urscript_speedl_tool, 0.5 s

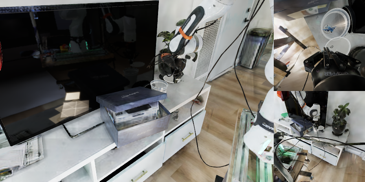R 261 542 1035, -1 100 0, -26 -1 97, 7. Camera 707, 1 52 86, 100 -3 0

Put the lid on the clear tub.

speedl(in_tool([0.032, -0.014, 0.003, 0.00, 0.00, 0.00]), a=5)
rq_move(255)
